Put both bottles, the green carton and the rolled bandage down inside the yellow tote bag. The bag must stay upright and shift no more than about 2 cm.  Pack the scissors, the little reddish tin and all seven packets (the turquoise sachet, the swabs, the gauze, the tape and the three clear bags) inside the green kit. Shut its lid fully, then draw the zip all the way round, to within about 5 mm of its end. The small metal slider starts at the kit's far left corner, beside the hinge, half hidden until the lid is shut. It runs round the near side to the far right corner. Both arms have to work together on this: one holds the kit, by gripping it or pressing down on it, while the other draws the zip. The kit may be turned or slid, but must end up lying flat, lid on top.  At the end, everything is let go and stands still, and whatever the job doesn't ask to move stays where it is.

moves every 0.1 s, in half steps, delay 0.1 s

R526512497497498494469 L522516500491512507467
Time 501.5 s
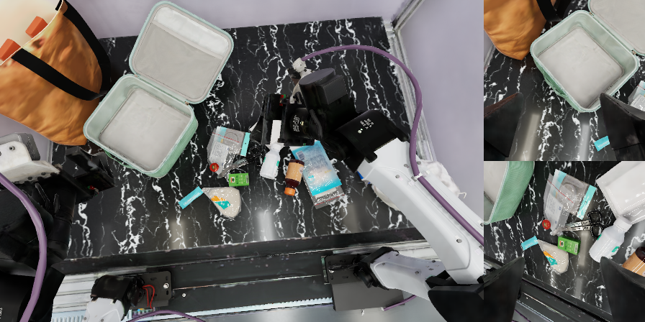C577 R513645303448576538585550514087 L420620282474541587595495531087

R551522495493494487469 L544532500483524512467
R575534491490492481478 L562548502474534520476
R592540489486490479500 L566556501470538523500
R594544483486488477500 L564560500469538525500
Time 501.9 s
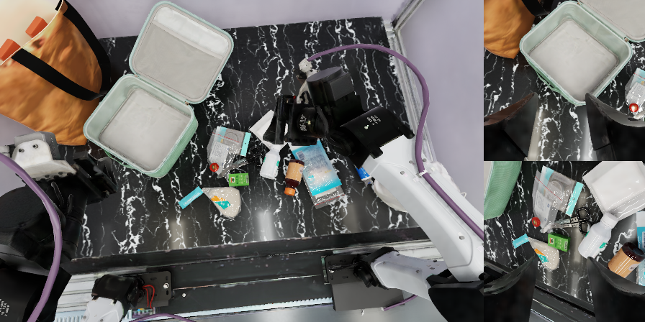C577 R518646303451579537587547514057 L425622282480544588597499523054

R593544479484486478500 L561558496471538525500
R568536479488486483500 L545540496480530520500
R562532480488484483500 L547540495480530520500
R558532480486484483500 L553546497476532522500
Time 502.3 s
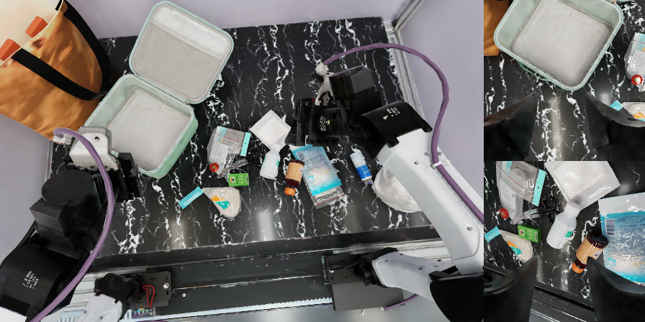C577 R532652302459586530591538514057 L436631282492557582599512502054

R568538481484484480500 L560554498471538525500
R578538482484486478500 L563550496471542525500
R584538482484486476500 L559540498474542524500
R586536482484486476500 L562530500476544522500
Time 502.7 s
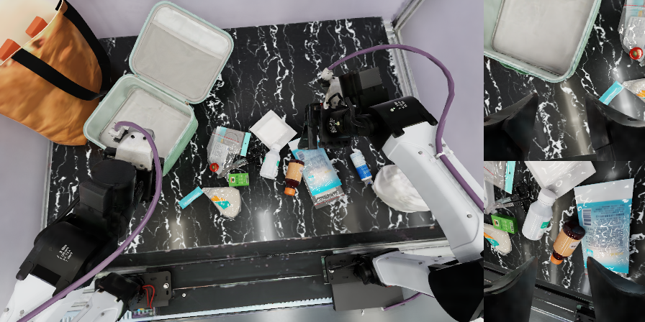C577 R542657301465591523593532516057 L445641281499569572596521481054

R588540483484486474500 L566528503476544522500
R590540483485486472500 L568534501474544522500
R586538480485484472500 L568536499474544522500
R584536480483484472500 L566538499474544522500
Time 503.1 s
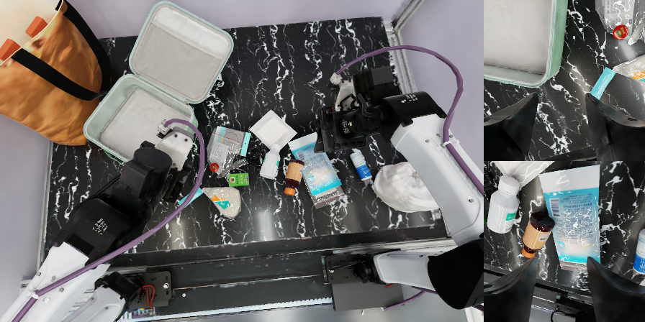C577 R553662300473595516595524519057 L455648282505579561587527459054

R591540477483486472500 L564536498474544522500
R597540477482486474500 L562534498474544520500
R580530480486490479500 L546522499483534514500
R580530480484488478500 L547522497481534514500
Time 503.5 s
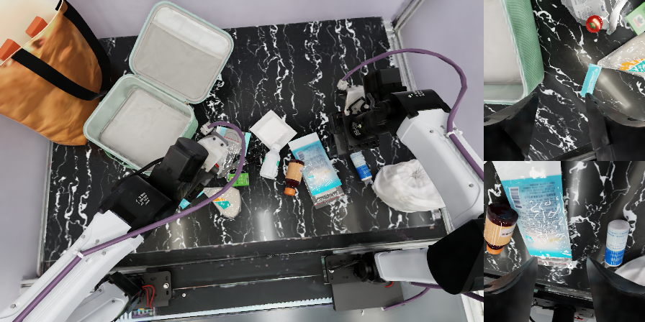C577 R565667299483598510596515522057 L465656282507588548574527438054

R581534478484488478500 L549526495478536516500
R591540475480486476500 L560530498474542520500
R599542474480488474500 L561540494470546521500
R572528479484488478500 L561542490470546523500
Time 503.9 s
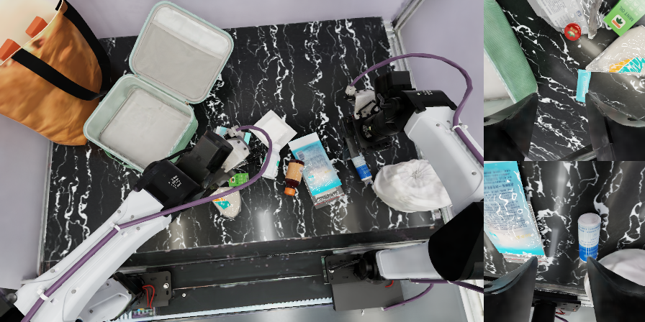C577 R574671298490599505596509525057 L472660283507592539563526427054

R544514482489490485500 L561542488470546523500
R521504488493492491500 L565544488468546523500
R513502489495496493500 L564544486468546523500
R511502489494498495500 L540530486474534518500
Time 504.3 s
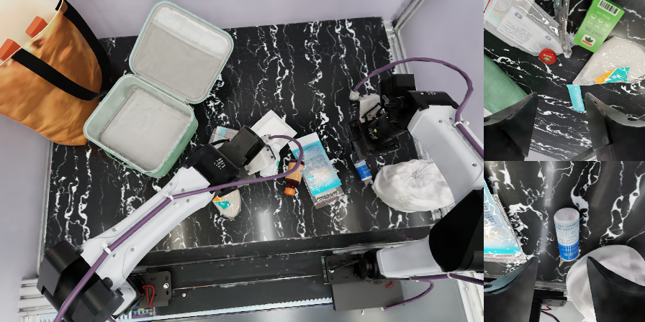C577 R582674297497600500596503529057 L485669284503597523541519411054

R509502489494498495500 L530524483476532518500
R507502491494498495500 L524516482476530516500
R507502493 L531516487476530516500
R505502494 L520516484481524512500
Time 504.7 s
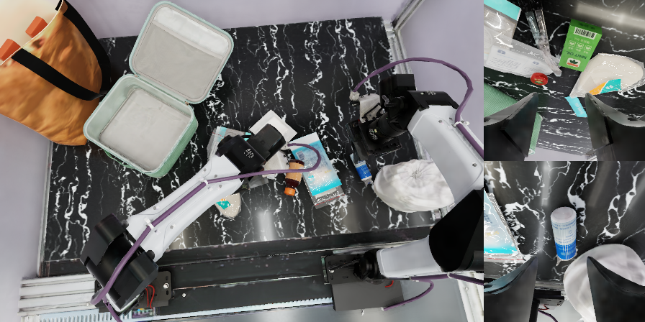C577 R583674297498600500595501530057 L492674284499599513527513405054

R501502494 L510514479481522512500
R501500494 L506508479483518512500
L512504485485518511500
L512508485485516511500
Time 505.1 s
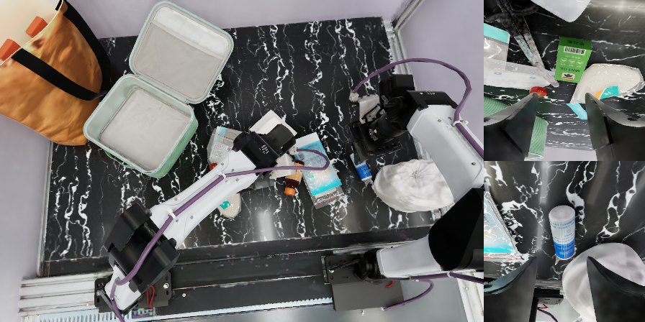C577 R583675296499600499595501530057 L495677284496600508518509402054

L506508480483516510500
L506506482483514510500
L506504484485514509500
L504504482485514509500
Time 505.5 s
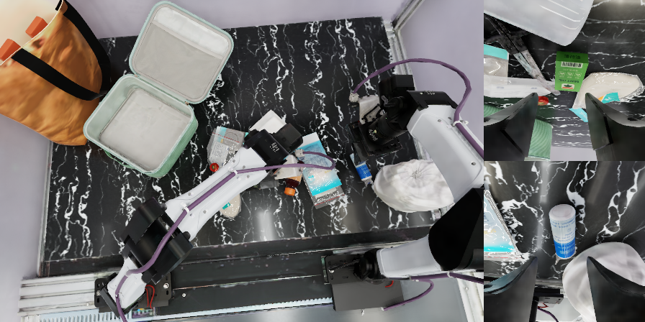C577 R583675296499600499595501530057 L498680284494600504513505401054

L498500480487512509500
L496496481489508507500
L494494483491506505500
L493494485491506505500
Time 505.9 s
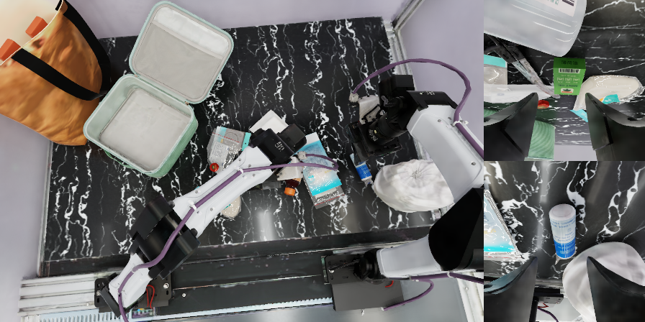C577 R583675296499600498595501530057 L499681284492600502510503401054

L493494485492506503500
L493494485492504503500
L495496487494504503500
L497496492
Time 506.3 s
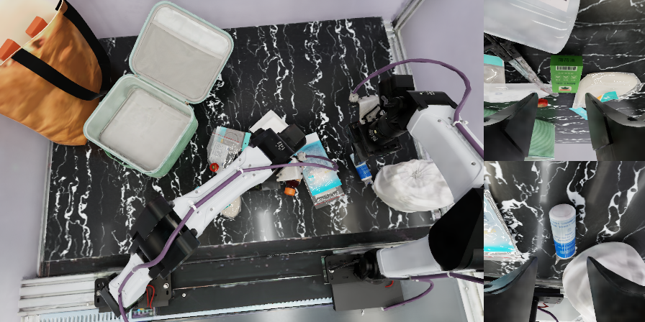C577 R583675296499600498595501530057 L499680283491600500508501400054

L499498494
hold
hold
hold
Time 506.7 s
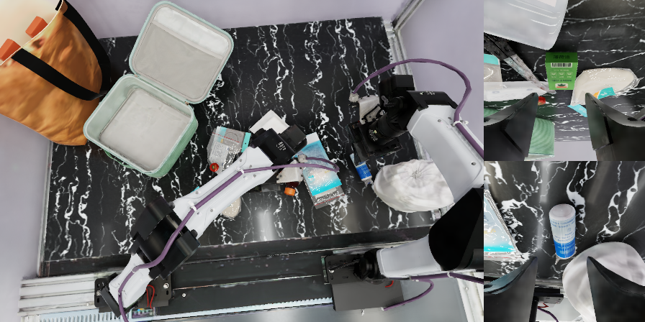C577 R583675296499600498595501530057 L499679282490600499507500400054

hold
L500508500
L500514500
L500518500
L500524500
L500528502
L502528502
L504528504
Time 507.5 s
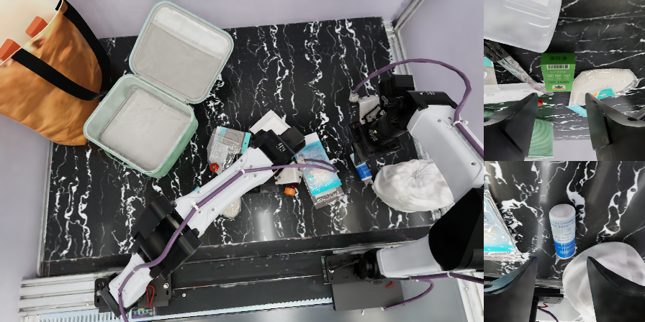C577 R583675296499600498595501530057 L498681281489599498507498400054

L505526507
L505526507
L505526507
L504528504
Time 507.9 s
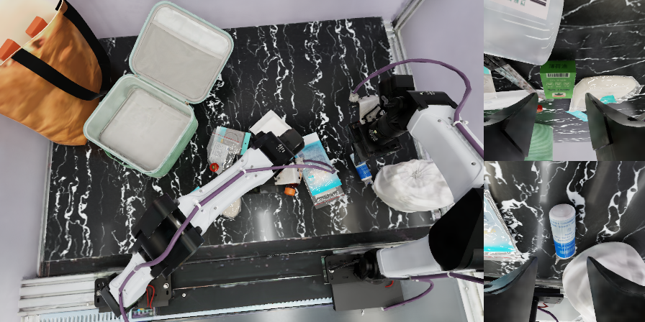C577 R583675296499600498595501530057 L498684281489599498507498400054

L504526504
L504526504
L506526505
L506526505
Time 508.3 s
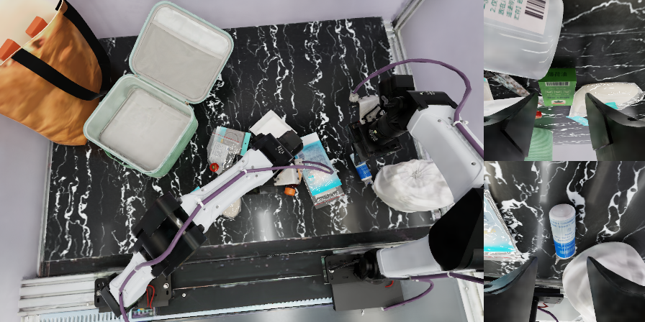C577 R583675296499600498595501530057 L498686281489599498507498400054

L504528504
L504528504
L504526504
L504528504
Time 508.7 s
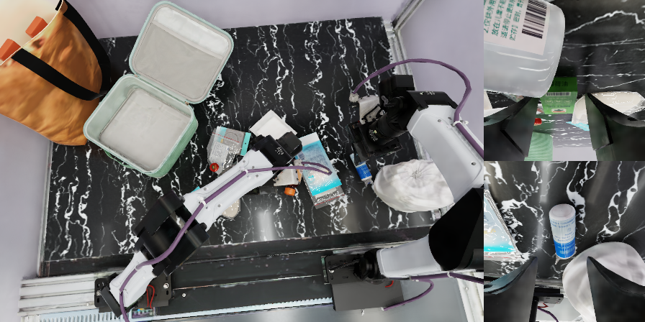C577 R583675296499600498595501530057 L498689281489599498507498400054

L504528504
L500500500500500500500
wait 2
L504502502
L504502502500500498460
L504502502500500498460
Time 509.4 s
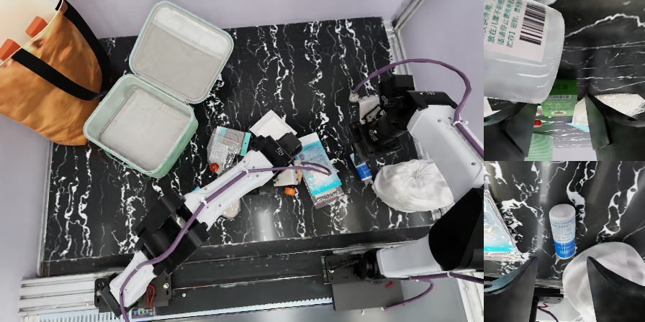C577 R583675296499600498595501530057 L498689281488599498507498400048

L502502502502500498460
L502502504502500498467
L502502504502500498467
L502500502500500500467
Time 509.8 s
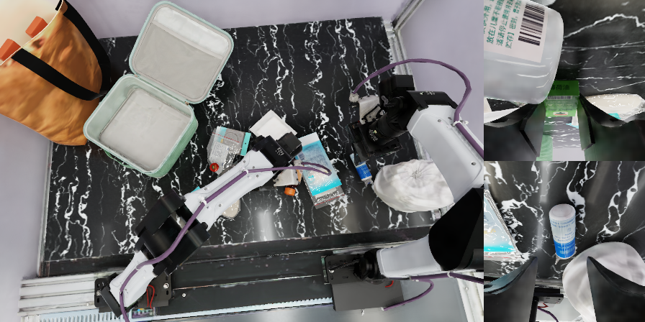C577 R583675296499600498595501530057 L498689281489599498507498400034

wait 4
L502484502
L502468502
L502444502
L496422498
L491434491
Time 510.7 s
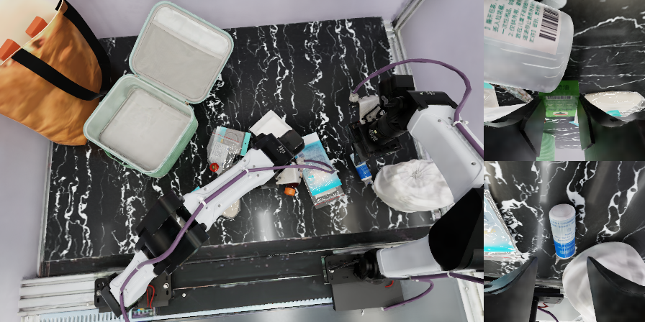C577 R583675296499600498595501530057 L500686283491600499507500400034

L485452486
L481470484495500506490
L485474488
L489476491
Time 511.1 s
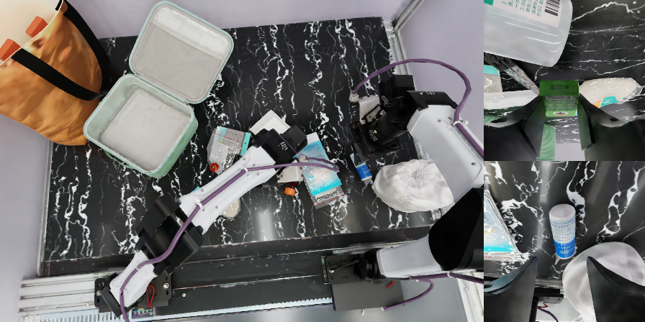C577 R583675296499600498595501530057 L499682282489599498507499400034

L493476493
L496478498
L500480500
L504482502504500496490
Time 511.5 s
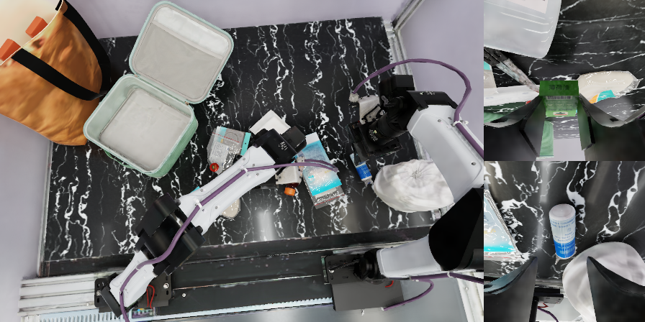C577 R583675296499600498595501530057 L498681281487599496507497400034

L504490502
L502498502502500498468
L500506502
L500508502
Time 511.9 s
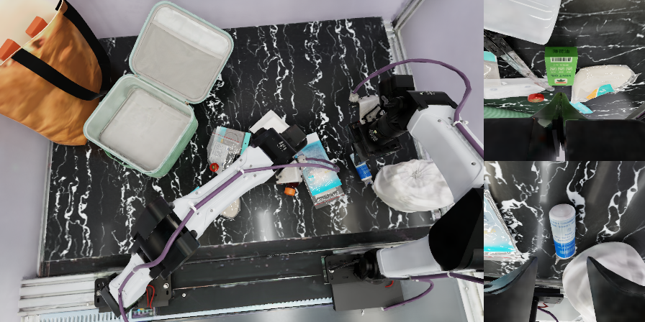C577 R583675296499600498595501530057 L498679281489599498507499400000

L500500500
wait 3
L500506500500502500540
L498512500502506498540
L498514500502506498540
L500512502502506498516
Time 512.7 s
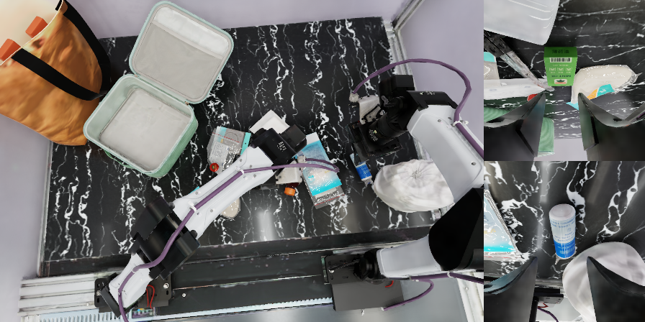C577 R583675296499600498595501530057 L497679281489599497506498400040

L507506507504504496512
L507504507504502496505
L505504507
L504502504
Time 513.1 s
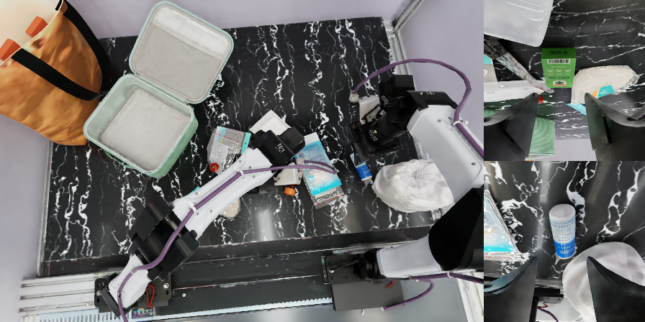C577 R583675296499600498595501530057 L497680281489599498505498400053

L504502502
hold
L502506502
L500512502
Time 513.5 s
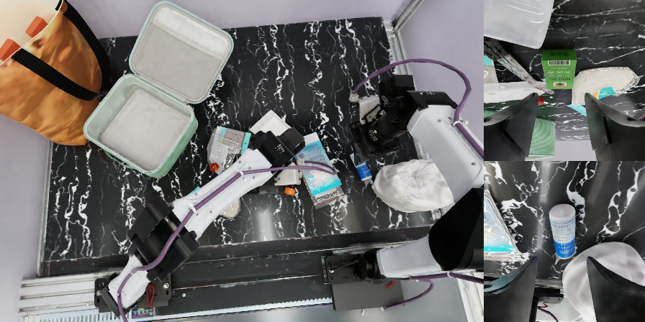C577 R583675296499600498595501530057 L498680281490599498504499400053

L498516502
L498518500
L500520502
L500518502
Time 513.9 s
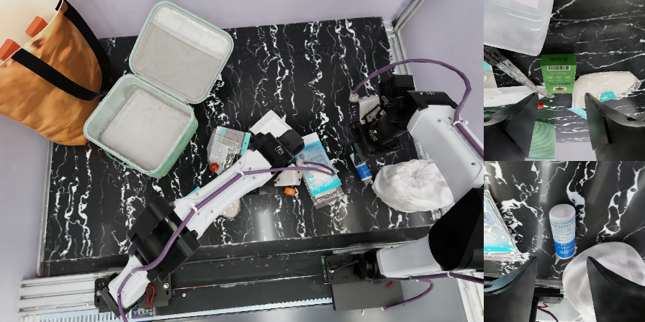C577 R583675296499600498595501530057 L498682281490599499504499400053

L500520502
L500524500
L498524500
L498524502
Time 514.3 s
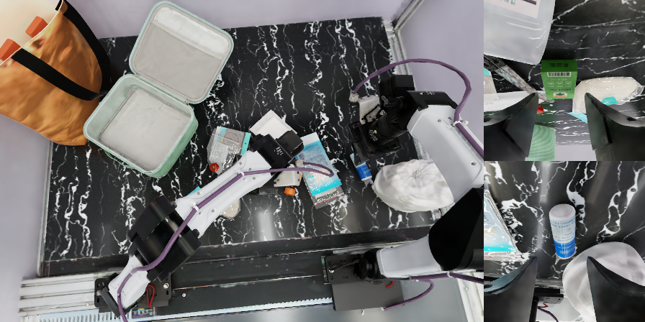C577 R583675296499600498595501530057 L498684281490600499504499400053

L498526500
L498528500
L498530500
L498532500
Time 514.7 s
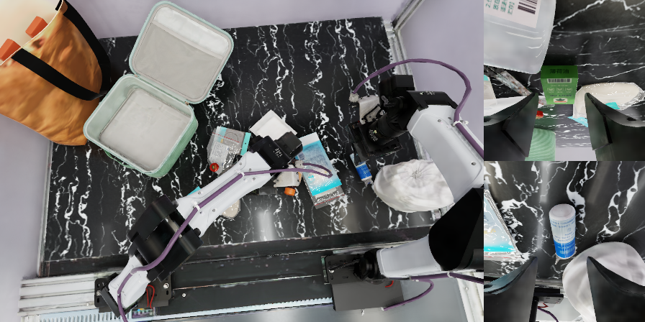C577 R583675296499600498595501530057 L498686281491600500504500400053

L498532500
L496536498
L496538498496500504500
L494540497495500506500
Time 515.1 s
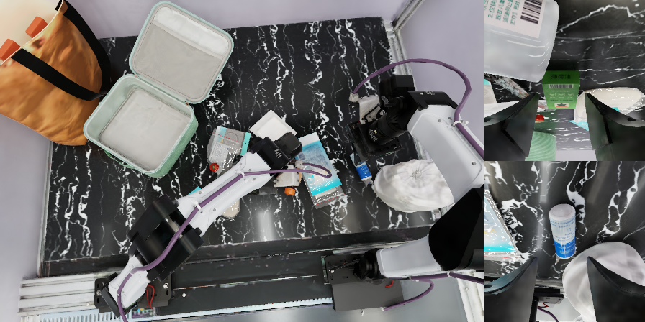C577 R583675296499600498595501530057 L498687281492600500504501400053

L494542497495500506500
L492546497495500506500
L492548495495500508500
L490550495495500508500
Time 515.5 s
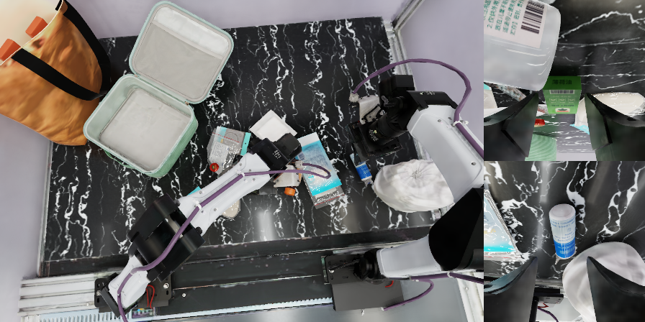C577 R583675296499600498595501530057 L499688282493600501504501400053

L492550497495498508500
L492554495493498507500
L500500500500500500500
hold
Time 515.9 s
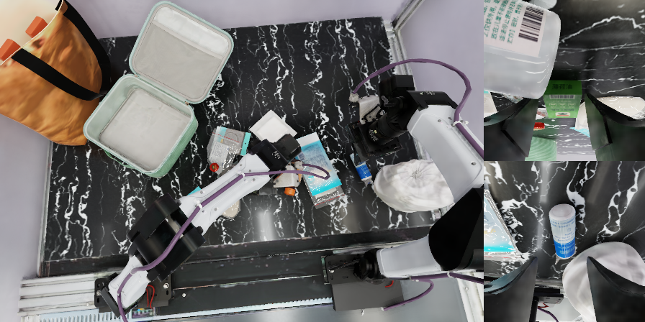C577 R583675296499600498595501530057 L499689282493600502504502400053

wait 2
L500502500500500500460
L500502500500500500460
L498502500500500500460
L498502500500500500467
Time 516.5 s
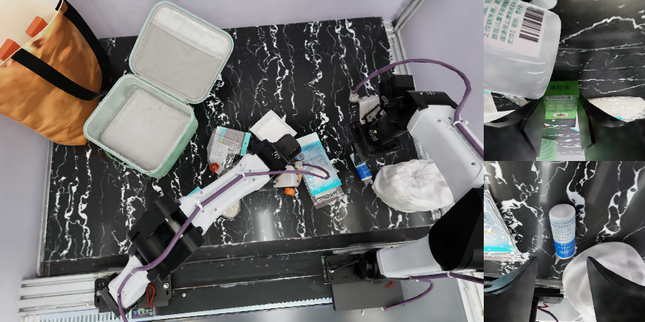C577 R583675296499600498595501530057 L499689282493600502503502400034

L498502500500500500467
L498502500500500502467
L500486500
L500470500
L500444500
L502420500
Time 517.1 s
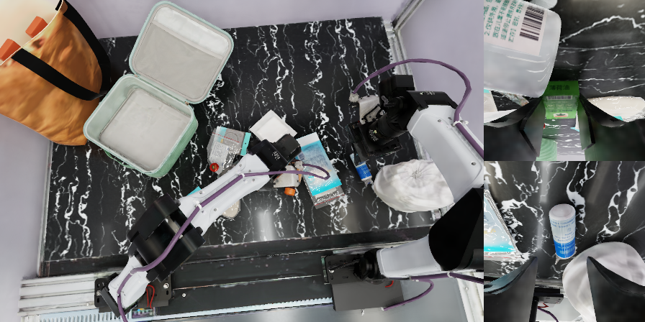C577 R583675296499600498595501530057 L499689282494600502503502400034

L500430500
L496448496
L493472493
L493486491
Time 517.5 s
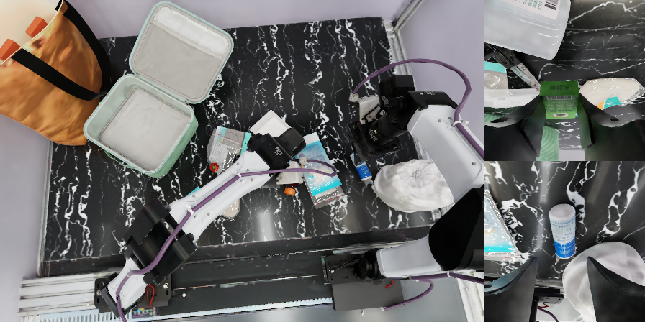C577 R583675296499600498595501530057 L500681283495600503503504400034

L494488495
L498488496
L498490498
L500494500
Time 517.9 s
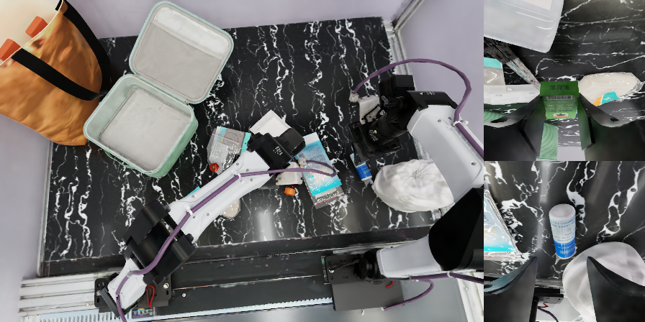C577 R583675296499600498595501530057 L499680282494600502503502400034

hold
hold
hold
hold
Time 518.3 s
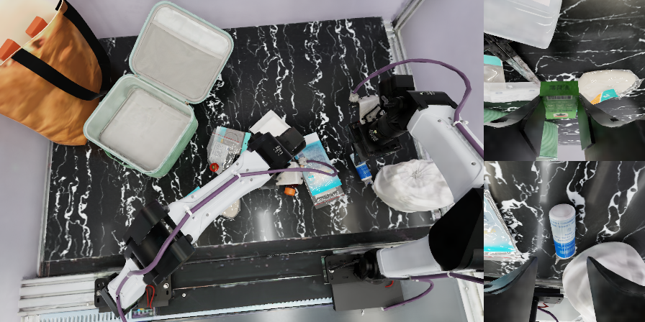C577 R583675296499600498595501530057 L499679282493600502503502400034

hold
R503516494488498497500 L479484510507492491490
R507532489475496493500 L458466518516482483490
R507536487471494491500 L454460518518482482490
R507546487471494491500 L448446535525476474490
R507544491479494492500 L449448545529472471490
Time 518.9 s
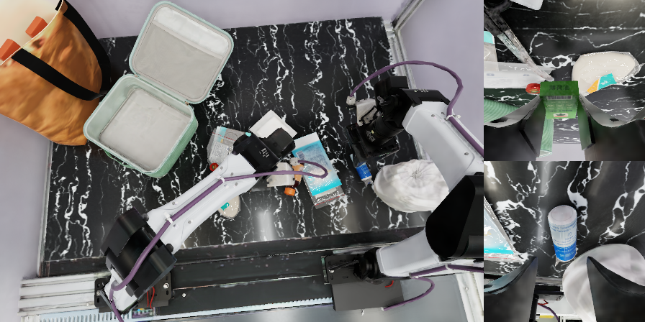C577 R584679294500600490595503530057 L493674281497600505507505400034

R506532497485494492500 L454470536524474476490
R506538501491494493500 L452468537524472476490
R504546502492494495500 L454464542527470474490
R502544504494494495500 L458470536524472478490
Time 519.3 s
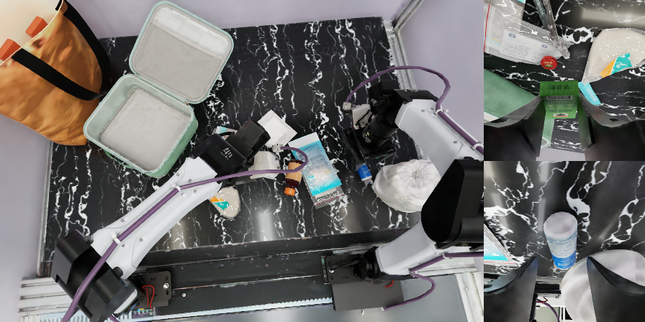C577 R585683293502599485595503530057 L484666285507598516518515403034

R502538498494494495500 L452462539527470474490
R501530492492496495500 L450458541529470473490
R501522492492496495500 L456470536524474476490
R501518492492496497500 L452462541525472474490
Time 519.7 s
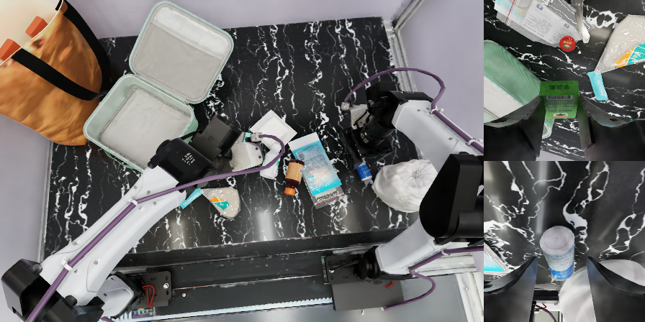C577 R585686294502599486595502530057 L475659288513595528531523408034

R501518490492496497500 L453460544527472473490
R501518490490496497500 L458470538523474474490
R499516490492496497460 L454464538525472472490
R499512492494496497460 L458458542527474469490
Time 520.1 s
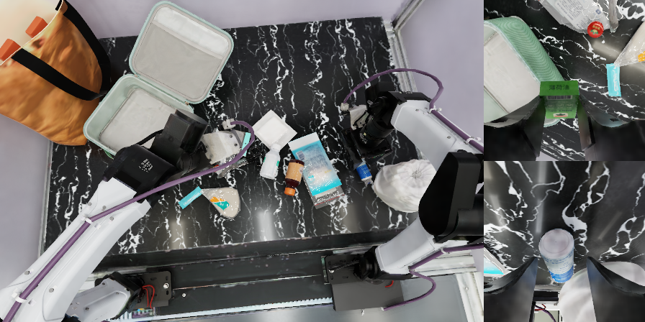C577 R585687294503599484595502530051 L466652291517590540544530415034

R498504496498496498460 L464468539523476472490
R500500500500498500472 L460462542525476470490
R500500500500500500473 L457458544527474469490
R500500500500500500473 L464466539525478470490
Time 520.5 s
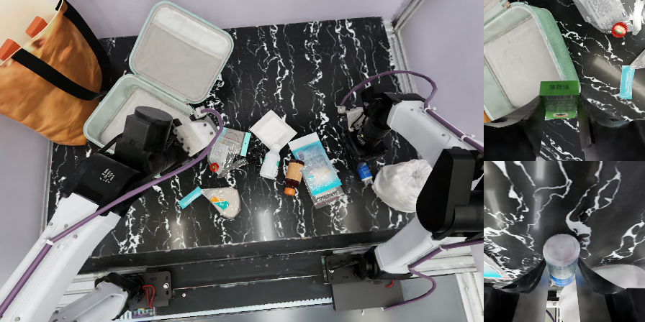C577 R585688293504598483595501532028 L459646294520584551555533423034

L458458542527476471490
L457452544529476469490
L464460543525480470490
L457456544527478469490
